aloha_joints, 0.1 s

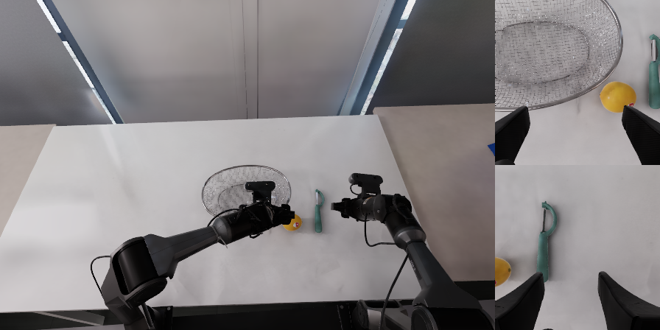R joints 1 72 -43 6 43 0, 277 -289 146, 42 5 -91, -8 -99 -9, 53. L joints -63 102 -77 24 50 -73, 272 -34 143, 46 -11 -88, -7 -99 9, 93. Camera -86 7 923, 56 1 -83, -1 -100 -2
[-1.102, 1.776, -1.339, 0.417, 0.867, -1.272, 0.93, 0.009, 1.250, -0.753, 0.113, 0.749, -0.004, 0.53]

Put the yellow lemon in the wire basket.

[-1.173, 1.895, -1.463, 0.447, 0.948, -1.362, 0.92, 0.009, 1.250, -0.753, 0.113, 0.749, -0.005, 0.52]
